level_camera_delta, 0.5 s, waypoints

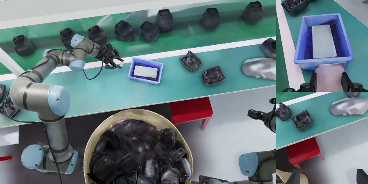R 544 1069 249, 9 89 45, 98 0 -19, 87. L -106 1387 630, 75 65 -16, -24 5 -97, 42. Camera 1485, 0 95 31, 100 0 0

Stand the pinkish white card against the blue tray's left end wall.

L517527504500499500483
